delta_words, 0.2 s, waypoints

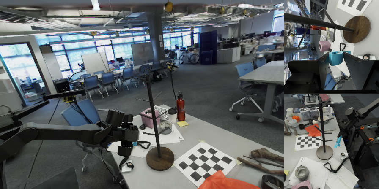R -109 394 557, 40 56 72, -18 82 -54, 32. Camera 631, -5 32 95, 99 16 0

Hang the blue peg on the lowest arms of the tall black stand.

R right 12 down 3 away 23 tipaway 2 ccw 3 tipright 1 close 32
